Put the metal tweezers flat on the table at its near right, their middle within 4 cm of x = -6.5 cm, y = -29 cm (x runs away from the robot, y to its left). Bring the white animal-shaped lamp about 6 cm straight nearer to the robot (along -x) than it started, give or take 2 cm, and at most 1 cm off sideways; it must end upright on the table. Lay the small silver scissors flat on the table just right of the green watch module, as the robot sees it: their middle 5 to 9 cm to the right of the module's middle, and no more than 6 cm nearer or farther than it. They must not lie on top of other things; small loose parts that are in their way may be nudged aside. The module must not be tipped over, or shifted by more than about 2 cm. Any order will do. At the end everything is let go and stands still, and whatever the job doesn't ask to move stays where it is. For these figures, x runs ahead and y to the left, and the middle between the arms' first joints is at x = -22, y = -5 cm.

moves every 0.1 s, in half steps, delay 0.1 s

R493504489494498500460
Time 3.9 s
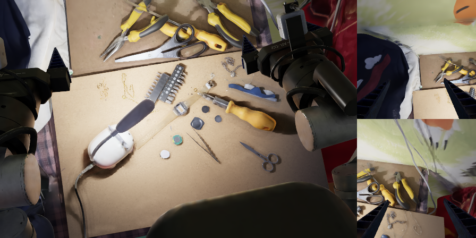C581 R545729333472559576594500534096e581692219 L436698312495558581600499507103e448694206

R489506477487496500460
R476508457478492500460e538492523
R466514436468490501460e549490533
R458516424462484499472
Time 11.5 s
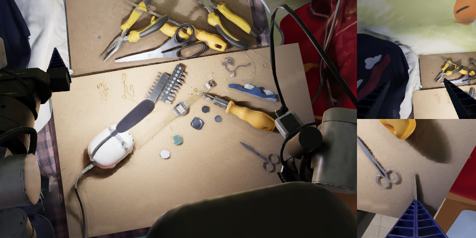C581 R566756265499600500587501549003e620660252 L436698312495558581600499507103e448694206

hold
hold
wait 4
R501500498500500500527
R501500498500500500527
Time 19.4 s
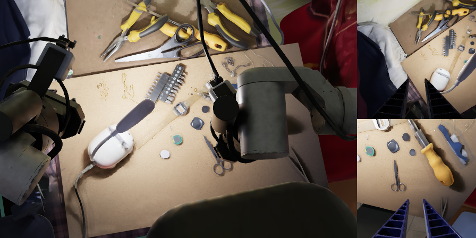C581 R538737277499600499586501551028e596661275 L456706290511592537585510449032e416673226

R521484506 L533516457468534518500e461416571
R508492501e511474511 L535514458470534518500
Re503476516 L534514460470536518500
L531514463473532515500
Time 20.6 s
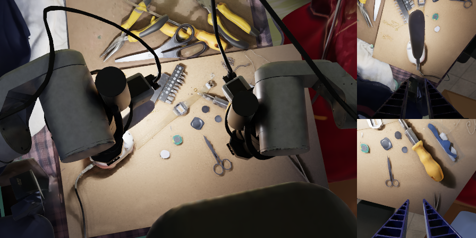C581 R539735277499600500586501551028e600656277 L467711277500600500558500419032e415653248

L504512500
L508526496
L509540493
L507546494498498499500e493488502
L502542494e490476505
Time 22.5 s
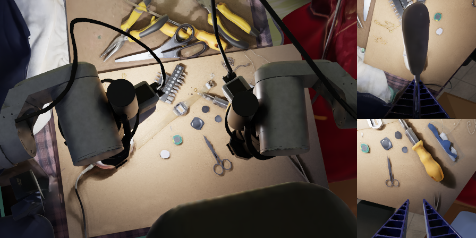C581 R539735277499600500586501551028e600655277 L469723276500600500559500420006e413650249

L500500500500500500494e499488504
L497500501500500500494
hold
hold
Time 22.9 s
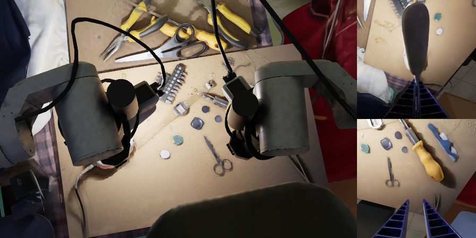C581 R539735277499600500586501551028e600655277 L469723276501600500559500419006e413649249

L500494500
L500486500
L504484484
L507484469e492478504
L511492455e493478502
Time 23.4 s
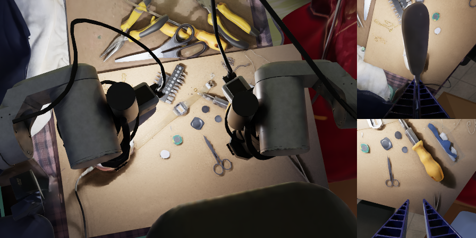C581 R539735277499600500586501551028e600655277 L470721271501600500560500420006e412647249

L510498450
L510500450
L508502456
L506510472
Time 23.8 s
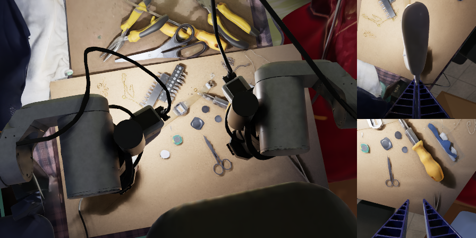C581 R539735277499600500586501551028e600655277 L471721263500600501560500420006e411646249

L503518482e502492505
L502516490e502486507
L499508497
hold
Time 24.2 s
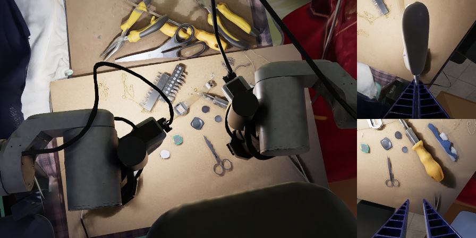C581 R539735277499600500586501551028e600655277 L472723261501600500559500419006e411645249

hold
hold
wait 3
L500500500500500500540
L500500500500500500540
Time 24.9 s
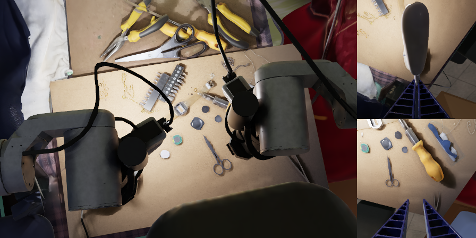C581 R539735277499600500586501551028e600655277 L472723261501600500559500419016e411645249

L500502500500500500540
L500502500500500500533
L500500500500500500520
L500500500500500500508
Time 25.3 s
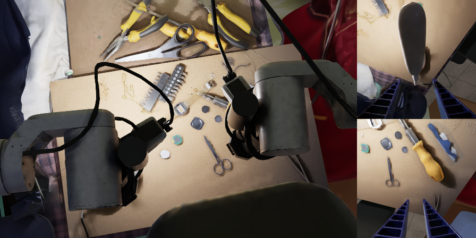C581 R539735277499600500586501551028e600655277 L472724261501600500559500419068e411645249

hold
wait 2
L500482500
L500462500
L499434504
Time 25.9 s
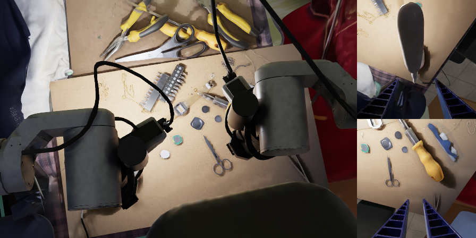C581 R539735277499600500586501551028e600655277 L472720261501600499559499420069e411643250

L499416504
L500432506
L500456506e500452511
L499480502e500466506
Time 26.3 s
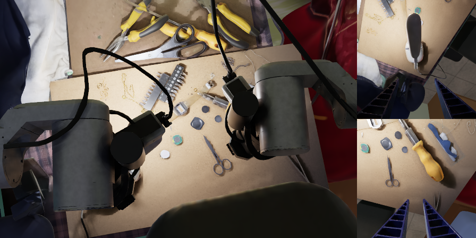C581 R539735277499600500586501551028e600655277 L472707261501600499559499420069e411636251

L499494504
hold
hold
hold
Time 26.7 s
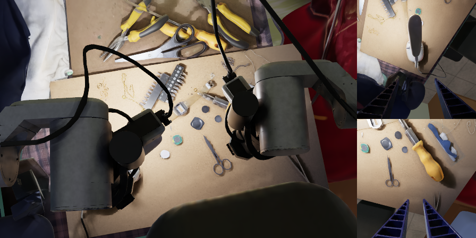C581 R539735277499600500586501551028e600655277 L472706261501600500559500419069e411632252

hold
hold
hold
hold
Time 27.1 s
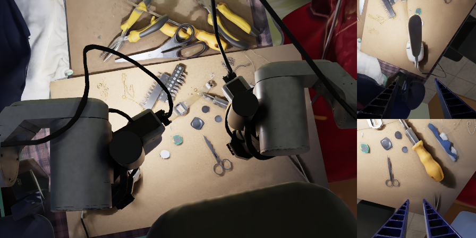C581 R539735277499600500586501551028e600655277 L472706261501600500559500419069e411632252

hold
hold
hold
hold
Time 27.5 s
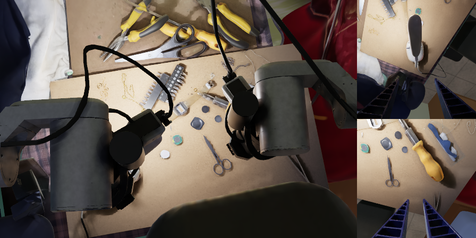C581 R539735277499600500586501551028e600655277 L472706261501600500559500419069e411632252

hold
hold
hold
hold
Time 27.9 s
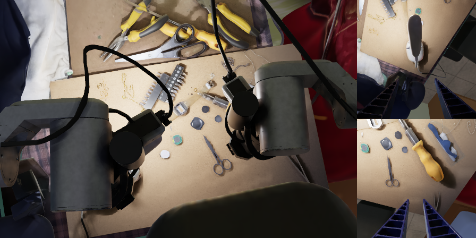C581 R539735277499600500586501551028e600655277 L472706261501600500559500419069e411632252

done
